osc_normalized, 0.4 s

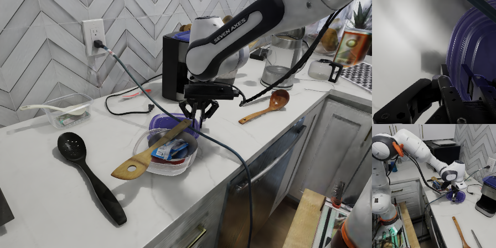R 528 -111 20, 1 -1 -100, 77 63 0, 21. Camera 159 509 468, 47 -70 -53, -81 -58 6

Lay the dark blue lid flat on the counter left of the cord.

[-0.125, -0.225, 0.113, 0.005, 0.004, -0.297, 1.00]
